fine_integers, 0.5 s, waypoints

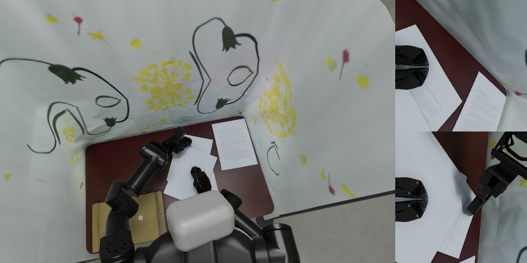R 416 5 17, 79 28 -54, 33 -94 0, 0. L 590 18 14, 44 -54 -71, -78 -63 0, 0. Camera 70 -3 1301, 41 -2 -91, -8 -100 -1
41574,538,1693,-25911,-4454,-14089,0,59017,1758,1375,23858,-11361,9770,0

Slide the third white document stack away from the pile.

30941,-1569,1002,-25485,-5581,-13648,0,58799,1943,988,23938,-11389,9645,0
